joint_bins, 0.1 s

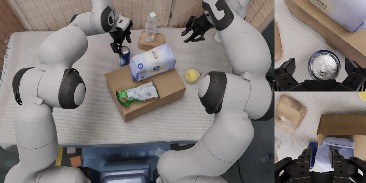R joints -31 30 18 -86 24 104 3, 658 -321 258, -1 55 -84, -94 -28 -18, 30. L joints -6 39 -12 -81 -16 114 63, 657 -15 168, -18 -34 -92, -89 46 0, 85. Camera -17 -47 1121, 40 -2 -92, -2 -100 2

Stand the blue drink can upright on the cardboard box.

128 128 128 128 128 128 128 90 128 129 128 127 128 130 128 255
